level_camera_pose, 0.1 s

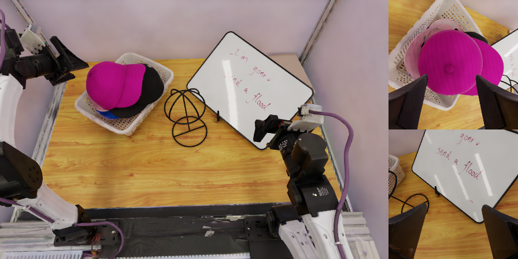R 227 605 352, -6 22 97, 96 27 0, 85. L -386 565 540, 32 55 77, 81 -58 8, 71. Camera 847, -1 87 49, 100 1 0
R557651338494522597596527500085 L404641385532555577581442508071

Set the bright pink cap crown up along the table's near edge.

L408651389531555577582443508070
